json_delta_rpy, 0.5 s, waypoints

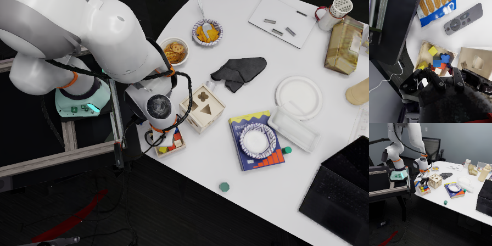R 262 -217 99, -1 0 -100, 87 49 -1, 53. Camera 287 -425 1054, 5 24 -97, 97 -23 0

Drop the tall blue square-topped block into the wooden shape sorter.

{"arm": {"position": {"x": 1.5, "y": -5.0, "z": -43.5}, "rotation": {"roll": -0.2, "pitch": -0.6, "yaw": 0.1}}}
